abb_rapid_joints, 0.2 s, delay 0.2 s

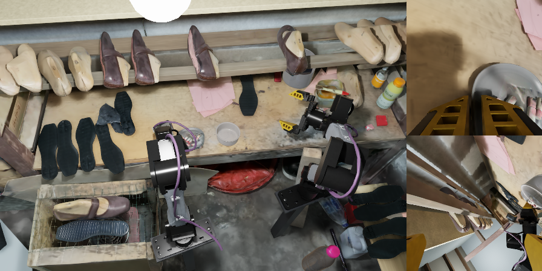R joints -42 62 23 -4 -73 89, 264 -257 175, 80 57 -20, -50 45 -74, 92. L joints -8 102 30 30 15 -18, 368 137 19, 67 -36 -65, -10 -91 40, 8. Camera -264 261 1104, 49 -18 -86, -35 -94 0
T_ROB_R: MoveAbsJ [-42.1,62.3,23.2,-4.4,-73.3,89.0], vmax, fine, tool0;
T_ROB_R: g_MoveTo 92.1;
T_ROB_L: MoveAbsJ [-7.6,101.7,29.5,29.5,15.3,-18.1], vmax, fine, tool0;
T_ROB_L: g_MoveTo 7.9;

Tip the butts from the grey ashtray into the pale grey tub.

T_ROB_R: g_MoveTo 93.0;
T_ROB_L: MoveAbsJ [-7.7,101.4,29.4,28.4,15.0,-17.8], vmax, fine, tool0;
T_ROB_L: g_MoveTo 0.0;
